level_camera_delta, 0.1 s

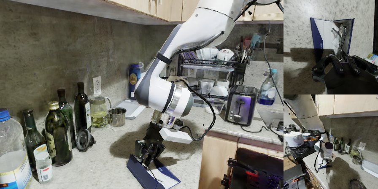R 14 456 542, -36 91 -22, -75 -42 -50, 34. Camera 486, 1 32 95, 100 -2 0

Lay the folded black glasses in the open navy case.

R502499498500500500467
